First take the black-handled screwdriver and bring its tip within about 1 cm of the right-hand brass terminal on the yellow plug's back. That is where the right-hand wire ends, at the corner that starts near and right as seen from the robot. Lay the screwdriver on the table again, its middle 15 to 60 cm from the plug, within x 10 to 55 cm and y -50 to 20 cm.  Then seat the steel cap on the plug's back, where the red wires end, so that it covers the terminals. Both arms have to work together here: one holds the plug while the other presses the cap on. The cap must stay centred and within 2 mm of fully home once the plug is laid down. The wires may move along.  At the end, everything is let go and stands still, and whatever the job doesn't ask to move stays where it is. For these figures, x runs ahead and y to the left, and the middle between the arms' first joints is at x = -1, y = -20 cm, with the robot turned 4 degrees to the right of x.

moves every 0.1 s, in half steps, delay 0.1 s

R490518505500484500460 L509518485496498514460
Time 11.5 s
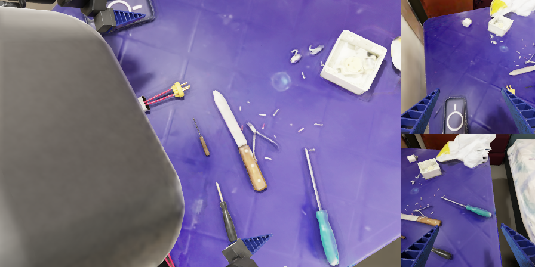C581 R538707231565560547559499419104e443641162 L473707350579559519522501403104e368624321

R481536512499470502460 L518538471490496527460
R479546511497464501460 L532536463489496529460
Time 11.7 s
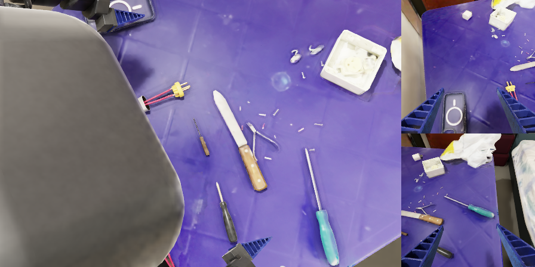C581 R537709232561560552565500424080e447640158 L473710349573566518524501403080e369627321

R480542513497462501465 L531538465489496529467
R477544511497464501477 L532536463489496529480
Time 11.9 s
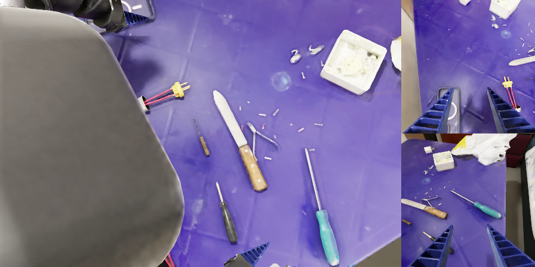C581 R535714234553560559575499433050e456638151 L475715345564575517526500403051e372635321

R478542512498464499492 L529538464491496530493
R477546511497464501500 L532536463489498529500
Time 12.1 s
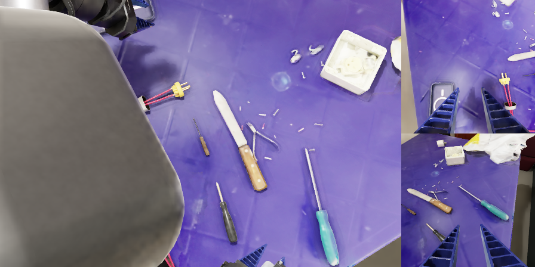C581 R532718235545561565583499444036e467637146 L478719342555582515528499404039e378643322

R478544512497462501500 L530540462489498529500
R477544511497462501500 L529540464489496529500
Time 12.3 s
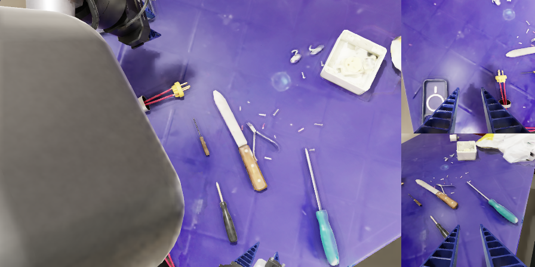C581 R530723236536561571590499455035e478635143 L480724338545589512529499404038e386651324

R478546510497464501500 L529542464488496530500
R477546511497464501500 L528542466490496531500
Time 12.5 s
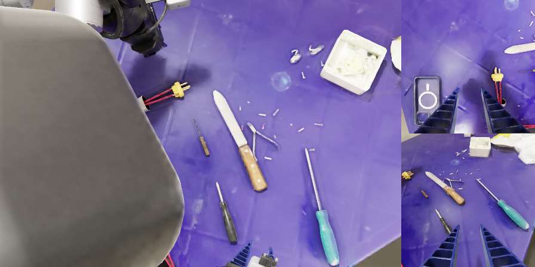C581 R527727237526562574595499468035e490634143 L483728334534593509531498405038e396657326

R478544510497462501500 L527542465490496531500
R478544510497462501500 L526542466490498531500
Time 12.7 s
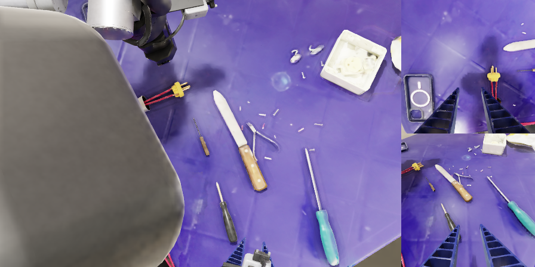C581 R525732239515562577598499481035e501634145 L485733330523597506533498406038e407662327

R480544509496464500500 L526542466490496531500
R488526504498478499500 L515524479493498519500
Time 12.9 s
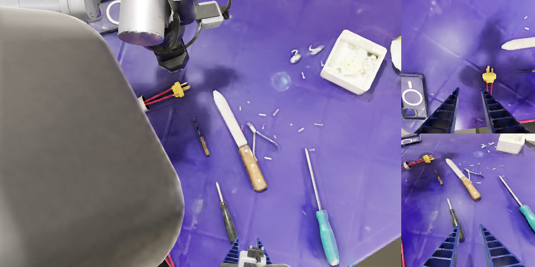C581 R522736240505563578600500494035e511634149 L488737327511599503535499406038e417665327

R492522502498480499500 L512522481495498516500
R486528503497476501500 L510528480495496520500e564498511
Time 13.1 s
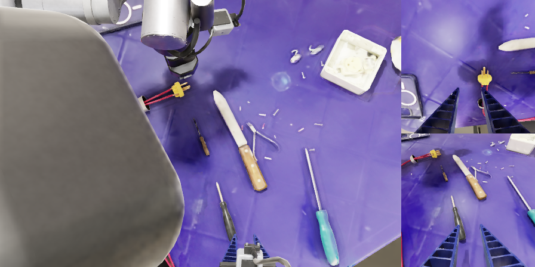C581 R521739241499563577600500502035e517634152 L489739325505600500536499407038e425666327

R490526508498478499500 L515526479493498519500e567494513
R492516505500488500500 L506514494497500512500
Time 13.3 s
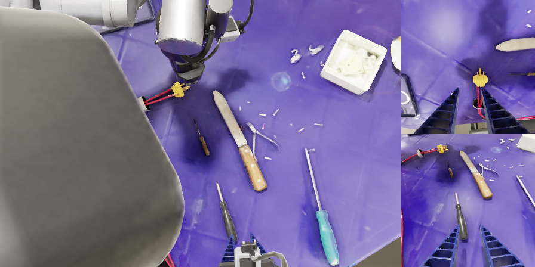C581 R520741241492564577599500510035e522634156 L491742322498600498537499407038e431666327

R493512503500490500500 L505512489496500510500
R493514503500488500500 L506514487495500511500
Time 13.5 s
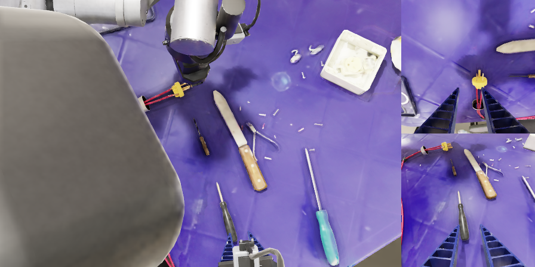C581 R519743241489564576599500514035e524635158 L491744322494600497537499407038e435666328

R493512503500488500500 L507512488496500510500
R494512501498490499500 L505510491497498508500e529490513
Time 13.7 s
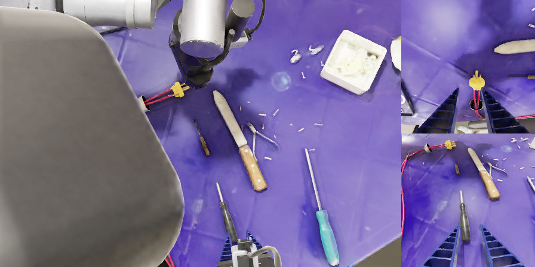C581 R518744242486564576598500518035e526636160 L492745320490599495538499407038e438666327

R495508504500492500500 L503510492497498508500e526488516
R495506504500492500500 L503508499500500507500
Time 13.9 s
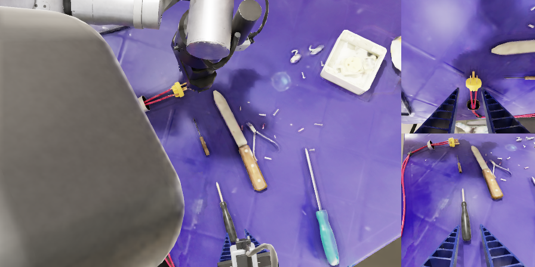C581 R517745242484564575598500521035e527636162 L493746319487599494539499408038e441665328

R496508502500492500500 L501508494
R496508502500494500500 L503508492499500506500
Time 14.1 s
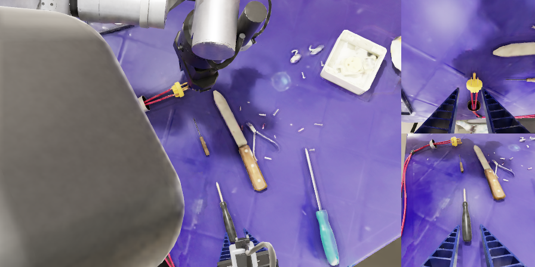C581 R517746242482564575597500524035e528636163 L493747319485599494539500408038e443664329

R497508501500494500500 L504508493499500506500e524490510
R497504501 L503502495e514490511
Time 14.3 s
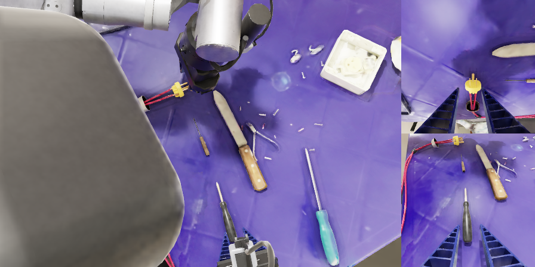C581 R517747242480564574597500526035e529637165 L493748318483598493539500408038e445664328

L498500503
hold
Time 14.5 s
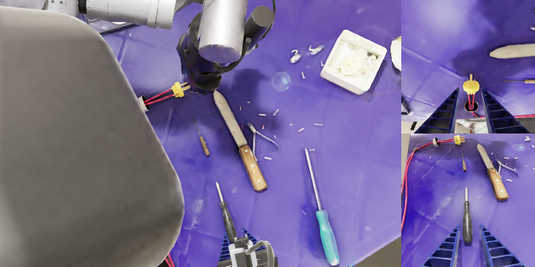C581 R517747242479564574596500527035e529637165 L494748318483598493539500408038e447663330

hold
R495512509 L492512497
R492522514 L490522494
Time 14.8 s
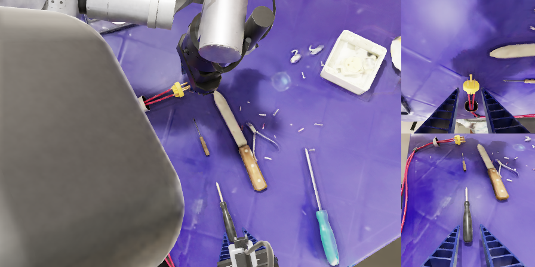C581 R516748243479564574596500527035e529638166 L494748318483598493539500408038e446663329

R491524511 L487524490
R494520506 L491518492
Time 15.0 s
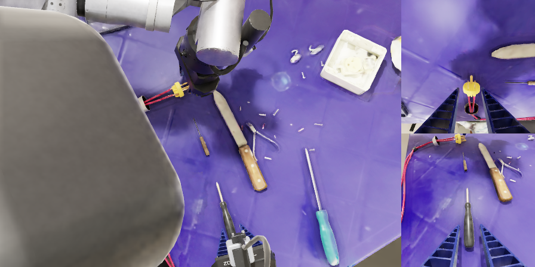C581 R515750244479564574596500527035e528640167 L493750317483598493539500408038e446664329

R495514504 L493512496e497496508
R499512502 L495512497e501496510
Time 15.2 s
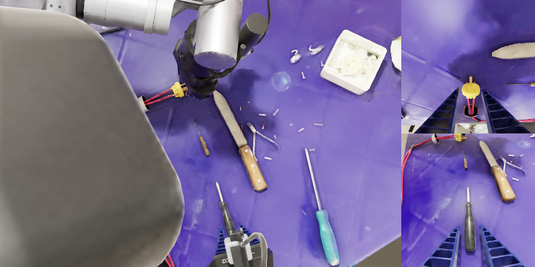C581 R515752245479564574596500527035e528642168 L492752316482598493539500408038e446664329

R500512500 L499510502
R499512497 L498510499
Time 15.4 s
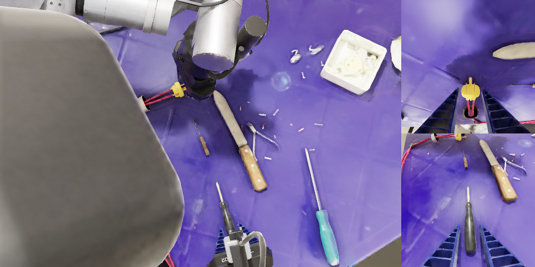C581 R515753245479564574596500527035e527643169 L491753316482598493539500408038e446663329

R499512497 L499508497
R499512497 L499510497
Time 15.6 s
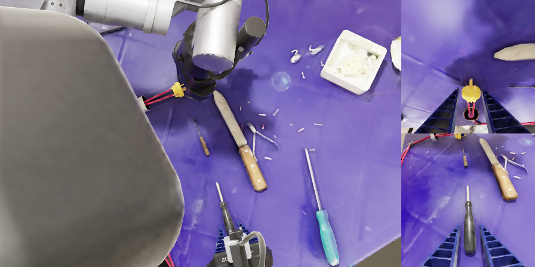C581 R515754245479564574596500527035e527643169 L491754316482598493539500408038e446664329

R498512496 L498510499
R498508496 L498506499
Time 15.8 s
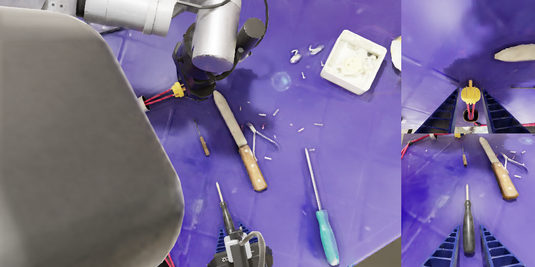C581 R515755245479564574596500527035e526644170 L491755316482598493539500408038e446664329

R497504498498498499465 L501502498498500499462
R497502498500498500465 L501502498498500499462
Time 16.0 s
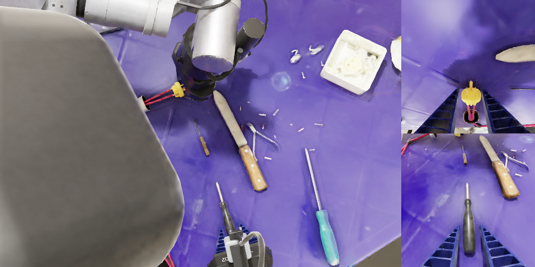C581 R515756245479564574596500527028e526645170 L491755316482598493539500408031e446664329

R498500499500500500480 L498500499500500500478
R500500500500500500482 L498500499500500500487
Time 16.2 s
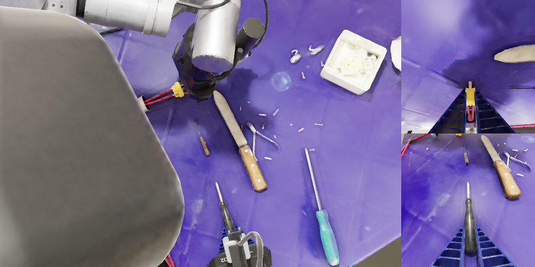C581 R514756245479564574596500528019e526645170 L491755316483598493539500408014e446664329

R500500500500500500482 L498500499500500500487
R501500498500500500482 L500500500500500500487
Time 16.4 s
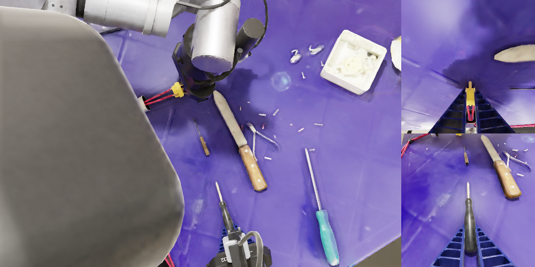C581 R514756245479564574596500528019e526645170 L491755316483598493539500408014e446664329

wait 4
R500484500 L499472502495492509490
R500466500 L497444501492486516490
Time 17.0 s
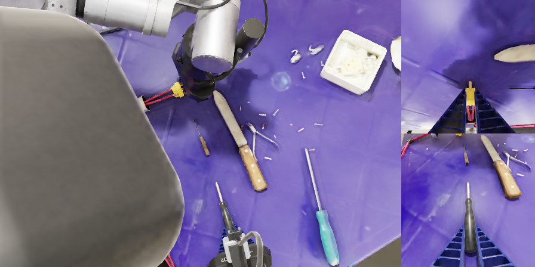C581 R514755245479564574596500528019e526644170 L490755316481598491540500408014e446663329

R500446507 L504448509495474511490
R500436512 L500466512496466507490
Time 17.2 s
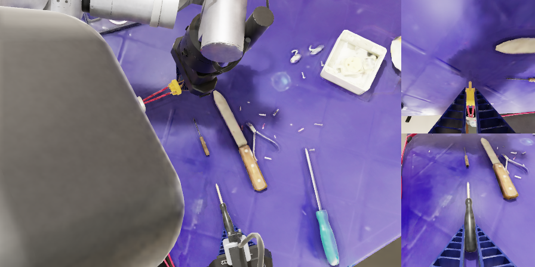C581 R514751244479565573596500528019e528641168 L490749316476596488546500411014e448662330

R495438530 L492480516496462502490e483490527
R491442549502496501490 L493486515497462501490e475490529
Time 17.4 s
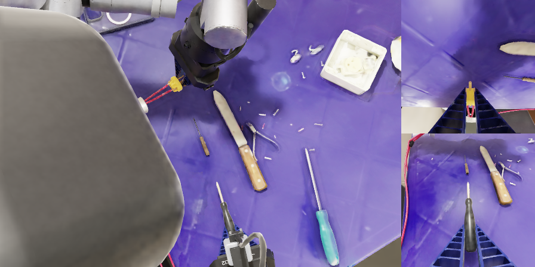C581 R514745245479565573596500528019e529636165 L490746317476596483558500419014e447662332

R489452564502494501490 L491492518499464502490
R488466568500494500490 L493494515500464500490
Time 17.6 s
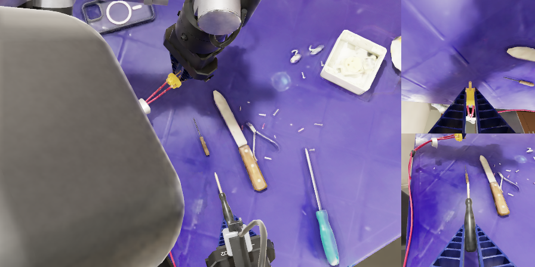C581 R514740250478565573596500529019e532634166 L489745319478595479569500428014e444661335

R487482544 L496496510500478500490
R489484545502496501490 L497498508498478499490
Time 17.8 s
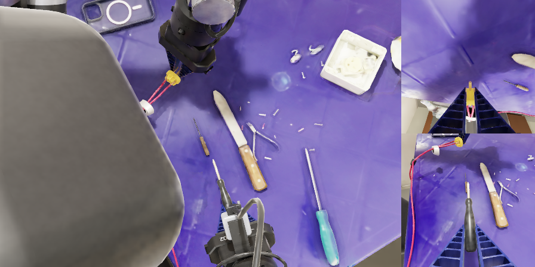C581 R513737256476565573595500531019e534633169 L488744321480595477577500436014e441661336

R487484555498494499490 L495498511498468499490e471492520
R489482548 L494498510500478500490e479488522
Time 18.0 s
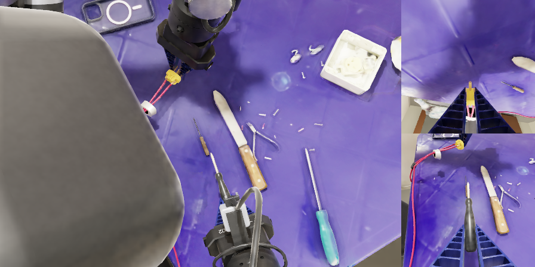C581 R512736261476565572595500532019e535634171 L488744322483595474583500444014e440661336

R487484544497496498490 L494498510500480500490
R485484554492494497490 L495498511500468500490
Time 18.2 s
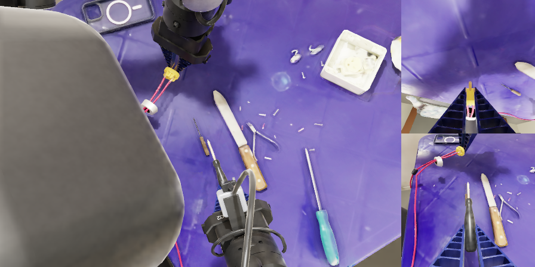C581 R511735265475566571594499534019e537634175 L487744323485595473587500451014e437660338

R484480549498494499490 L495500511500478500490
R488486542490494496490 L497498508499478497490
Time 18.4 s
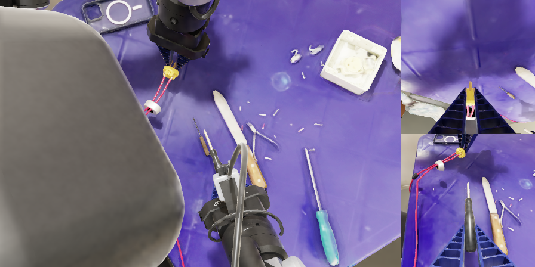C581 R509733271474567569593499536019e540633180 L486744324487595472592501460014e434660339

R482488555484494495490 L495498511501468498490
R484480549493494496490 L494498510500478500490e478494510
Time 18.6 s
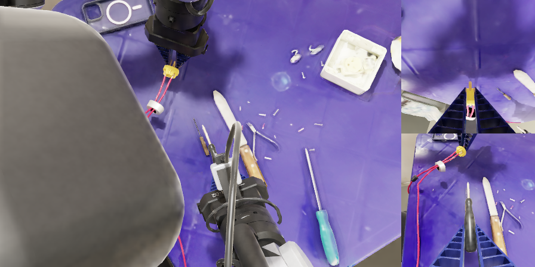C581 R508732275474571565593500537019e542633184 L486744325490595471595500469014e432660339

R485488540489494495490 L498498511498478499490e478492510
R482488552481492493490 L495498516500468500490
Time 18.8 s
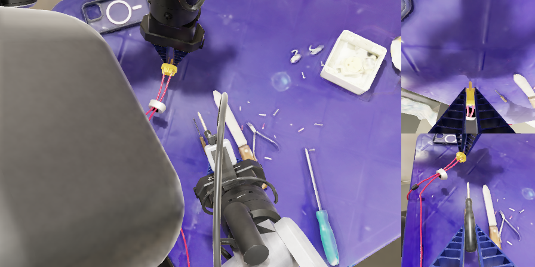C581 R507731279474574562592500539019e544632192 L485744326493595470597500478014e429660339

R485482547491492495490 L494498510500478500490
R485490540491494495490e500502554 L496498510501480498490
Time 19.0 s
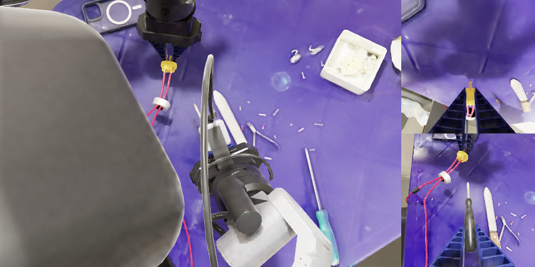C581 R505729285474578557591500541019e546630200 L484744328496595469599501488014e426659339

R482498545485496493490e495506570 L497498512501472498490
R485488552493496496490 L495498511500478500490
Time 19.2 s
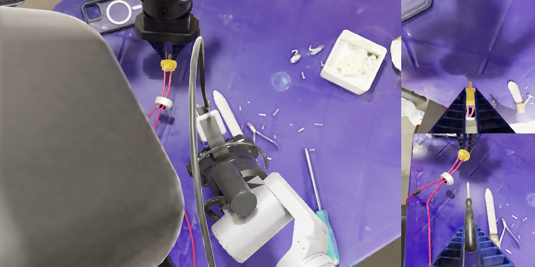C581 R503729288475581553591501543019e546630206 L484744328499595469600500497014e424660339

R491498537495498497490 L496498510500480500490
R490506531 L499498509499480497490
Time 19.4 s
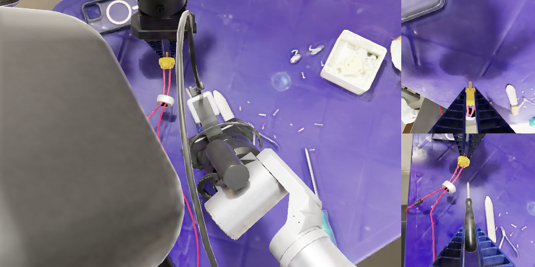C581 R502728293475583551590500543019e545630212 L483744330501595469600501505014e422660338

R487504529498498499490e487518525 L497498508499482497490
R492504524e488516516 L497498508500484500490
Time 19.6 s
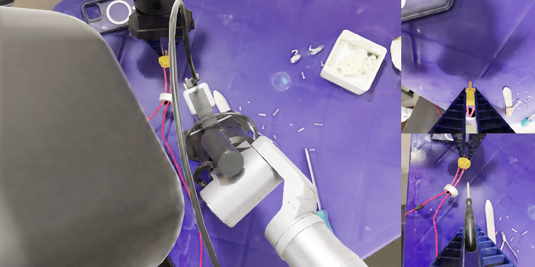C581 R501729296475583550590500544019e544631215 L482744330503595469599500512014e420660338

R492502516 L500498504500490500490
R493504512
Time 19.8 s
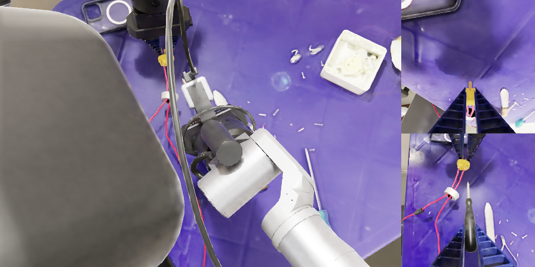C581 R500729298475583549590500544019e543633217 L482744331505595469599501517014e418660337

R493504512 L503498502
R491504511
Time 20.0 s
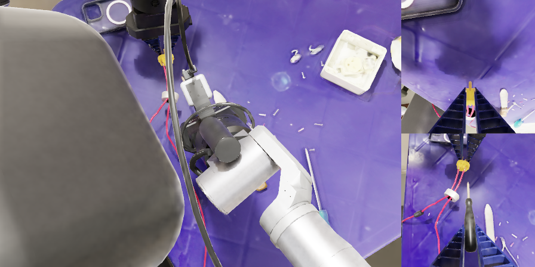C581 R500730299476583549590500544019e543633218 L482743331505595469598501518014e418660337

R494504510
R492502509
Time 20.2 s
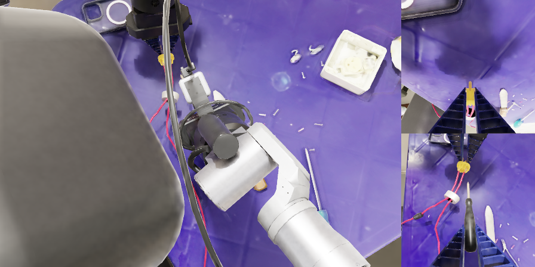C581 R499730300476583549590500544019e542634219 L482743331505595470598501518014e418660337

R495502509
R494502510
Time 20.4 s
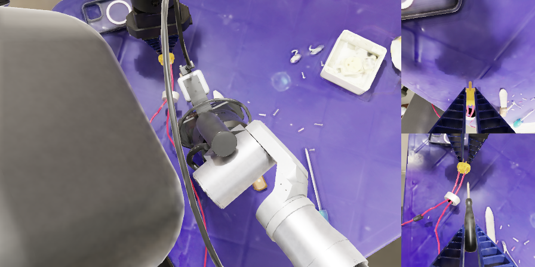C581 R499731301476584549590500544019e542634220 L482743331505595470598500518014e418660337

R496502507
R495500504
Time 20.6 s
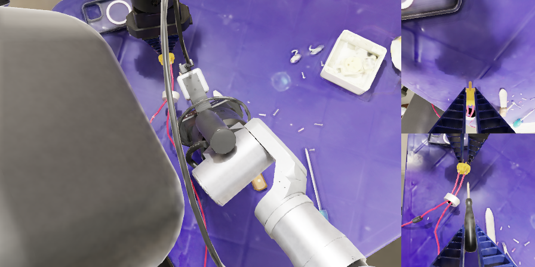C581 R498731302476584549590500544019e542634221 L482743331505595470598500518014e418660337

hold
R497498501
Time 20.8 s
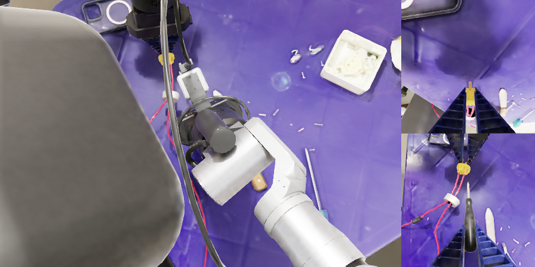C581 R498731302476584549590500544019e541634221 L482743331505595470598500518014e418660337

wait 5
R495504509
R491506515498500499490
R491506518
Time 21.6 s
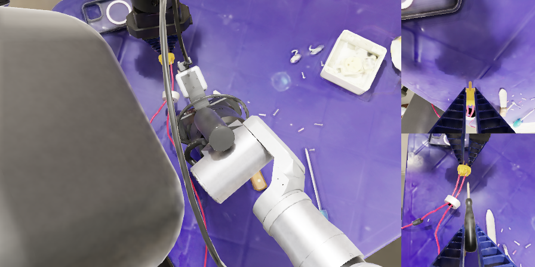C581 R497731303475584549590500544019e541635222 L482743331505595470598500518014e418660337

R495504516
R500502512
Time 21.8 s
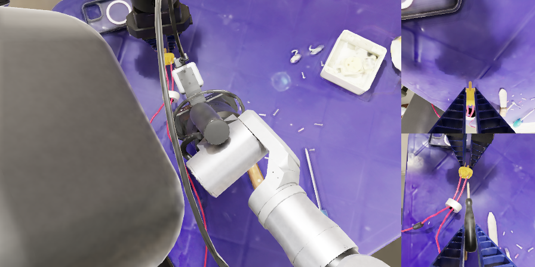C581 R496732305475584549590501544019e540635224 L482743331505595470598500518014e418660337

R498502511
R498502511
